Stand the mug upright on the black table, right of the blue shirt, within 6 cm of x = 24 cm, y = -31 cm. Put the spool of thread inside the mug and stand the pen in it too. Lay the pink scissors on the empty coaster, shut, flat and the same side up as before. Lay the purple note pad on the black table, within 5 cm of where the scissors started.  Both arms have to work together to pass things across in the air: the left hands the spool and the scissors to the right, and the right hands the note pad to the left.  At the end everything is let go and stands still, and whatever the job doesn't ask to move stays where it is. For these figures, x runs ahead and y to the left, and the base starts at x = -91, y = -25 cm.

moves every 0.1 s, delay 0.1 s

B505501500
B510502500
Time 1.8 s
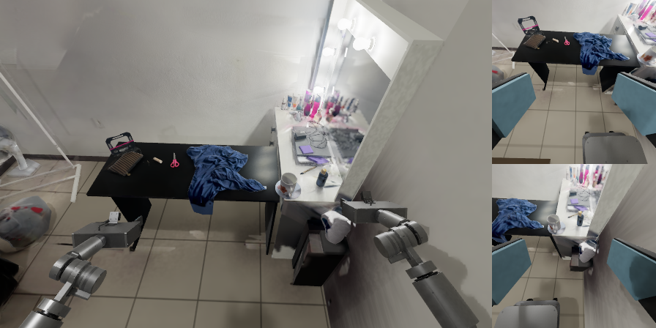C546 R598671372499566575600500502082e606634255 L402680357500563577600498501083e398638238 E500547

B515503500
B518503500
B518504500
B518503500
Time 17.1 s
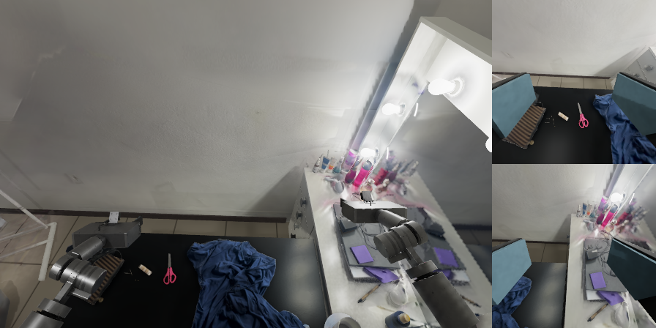C546 R592673366500566575600500500082e598636249 L395682355502563577600498500083e389640236 E500547

R498508490497500500465 L499510499497497499461
R498509489496500500481e515498497 L499511500497497499477
R498508490497499500495e521497497 L499511499496496499494
R500508489497499499500 L499510499496496498500
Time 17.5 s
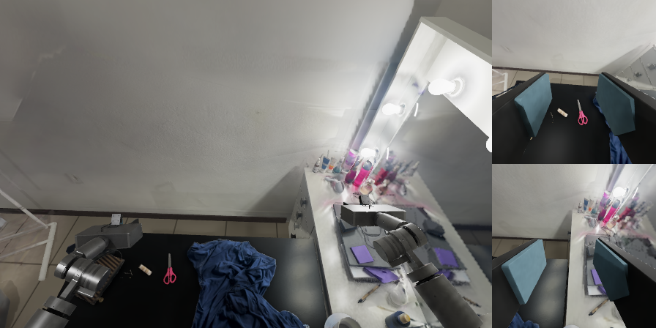C546 R591676363499569572600500501050e601636248 L395686354500567574600497503047e391640237 E500547

R499509489497500499500 L499510499497496498500
R498508489497500500500e513497497 L499510499497496499500
R497508489497500500500e517496498 L499511499496497499500
R499508489497499499500 L499511500496497499500
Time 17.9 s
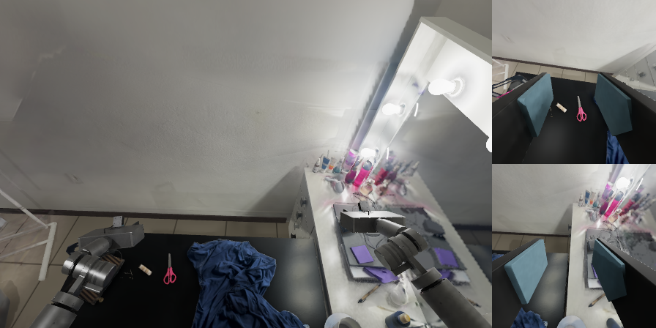C546 R590679358499572569600500501048e605635246 L395691354497571570599495509045e395640239 E500547

R499508489497499500500 L499510500497496498500
R499509489497500500500 L499510499497496498500
R498509489497500500500 L499510499496496499500
R497508489497500500500e508498498 L499510500496496499500e497499508
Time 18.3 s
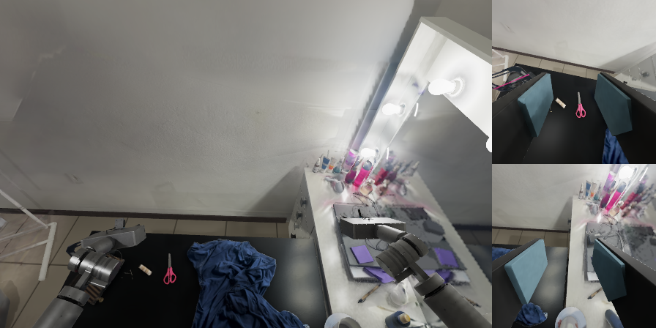C546 R590683353499576565600500501048e608635245 L394696353494575566599494515045e397639242 E500547

R498508489497500500500e509497499 L499510500497497499500e494499508
R499509489497499499500 L498510499497497499500
R498508489497499499500 L499511499496496498500
R498508489497500500500 L500510500496496499500
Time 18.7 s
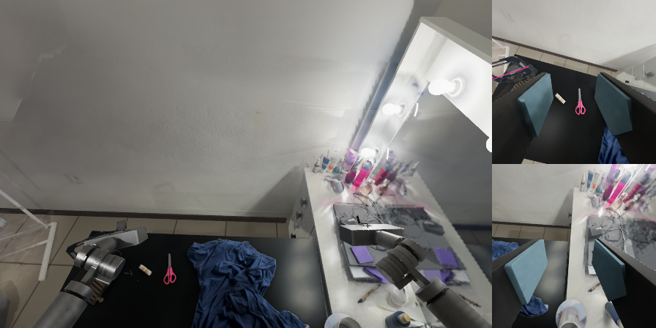C546 R589687348499579562600499502048e609635243 L393701353492579561597493521045e396639245 E500547

R498508490497500500500 L499510499496497499500
R498509489496500500500 L499511499496497498500e495499508
R498508489496500500500 L498510500497496499500
R498508490 L498509500497496499500
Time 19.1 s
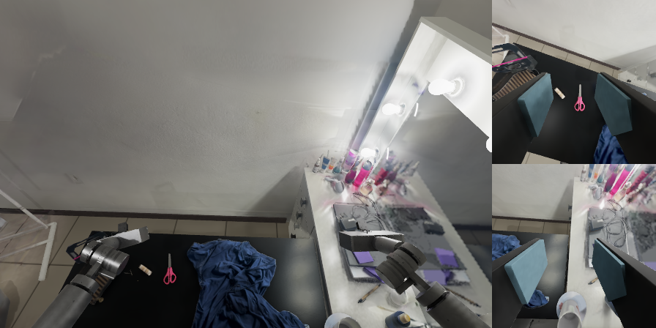C546 R588691343500582557600499502048e609635242 L393706352491583556596492528045e397638249 E500547

R498508489497499500500 L499510499496496499500
R498509488496499500500e504499499 L499511499496497499500
R498508490497500500500 L500511499497497498500e495498509
R498508489497500500500 L499510500497496499500e494498509
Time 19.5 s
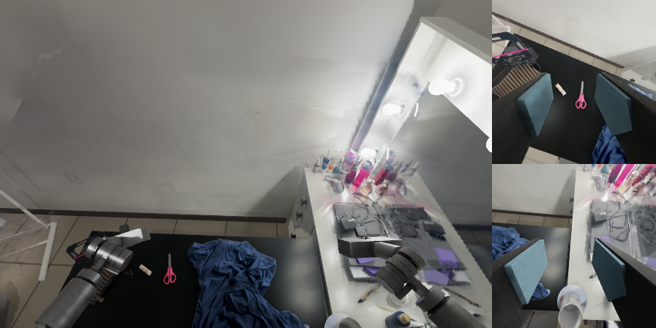C546 R587694339499584554600499503048e610635240 L393710351489586550594492533045e398637253 E500547

R498508489497500500500 L498510500496497499500
R498508489497500500500 L498510500496497499500
R497508489497500500500 L498510499497496499500
R497509489497500500500 L499510499497496499500
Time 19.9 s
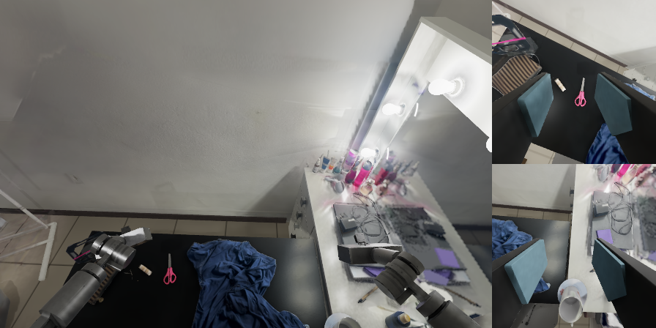C546 R586698334499587550600499503048e610635238 L392715351489589544592493539045e397636257 E500547

R498509489497499500500 L499510499496496499500
R498508489497499499500 L499510500496496498500
R498508489497500499500 L499510500497497498500e495495512
R498509489497500500500 L499510499497497499500e495495512
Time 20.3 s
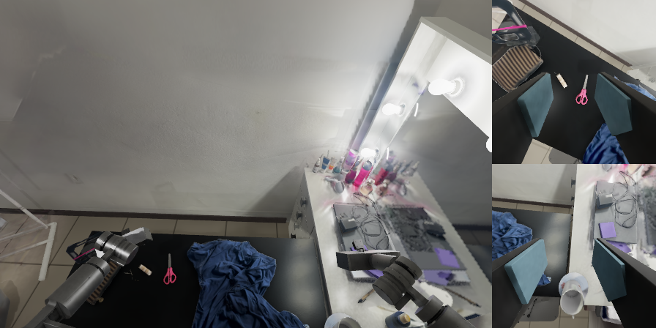C546 R585701329499589546600499504048e609635237 L392720350488592538589493545045e397634262 E500547

R498508489497500500500 L498510499496496500500
R498508489496500500500 L499509500496496499500
R498509489496500500500 L499510500496497498500
R498508490497500500500 L498510500497497499500
